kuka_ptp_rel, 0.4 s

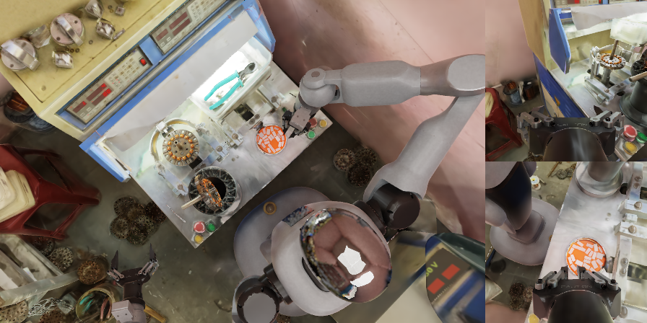R joints -112 -31 74 121 36 -18 -59, 320 -157 74, -9 28 -95, 92 40 4, 19. L joints 137 -50 -111 -124 -58 29 45, 295 438 167, 75 -32 -58, -39 -92 0, 101. Camera 189 106 1344, 11 -7 -99, -57 -82 -1

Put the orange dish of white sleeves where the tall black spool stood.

R: PTP_REL {A1 -0.30, A2 4.70, A3 0.92, A4 5.04, A5 9.23, A6 -13.65, A7 7.56}
R: GRIP(18.3)
